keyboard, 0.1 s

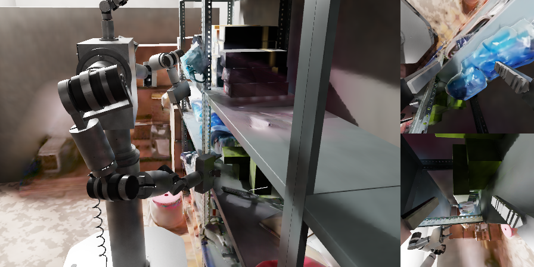R 82 612 1266, 57 9 82, -4 100 -7, 78. L -80 492 1724, 30 95 6, 50 -21 84, 78. Camera 702, 0 34 94, 100 0 0

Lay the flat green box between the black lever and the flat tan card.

R> x1
